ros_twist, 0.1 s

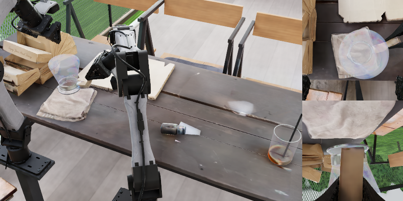R 345 172 145, -32 71 -62, -94 -32 12, 22. L 279 278 312, 47 1 -88, -1 -100 -1, 94. Camera -534 -495 877, 71 33 -62, 43 -90 0

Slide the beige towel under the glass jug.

right_twist: {linear: {x: 0.024, y: 0.026, z: -0.074}, angular: {x: 0.07, y: 0.02, z: 0.02}}
right_gripper: {position: 0.000}
left_twist: {linear: {x: 0.000, y: 0.000, z: 0.000}, angular: {x: 0.00, y: 0.00, z: 0.00}}
left_gripper: {position: 0.094}
